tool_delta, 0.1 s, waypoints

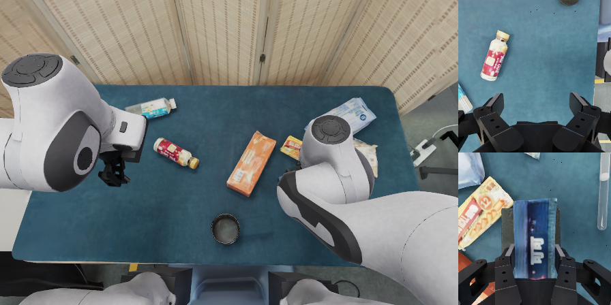R 234 737 230, 16 99 3, 26 -2 -97, 45. L -254 564 215, -2 100 0, -8 0 -100, 85. Camera 867, -2 92 39, 100 2 0

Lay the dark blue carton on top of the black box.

R512496514502501498460
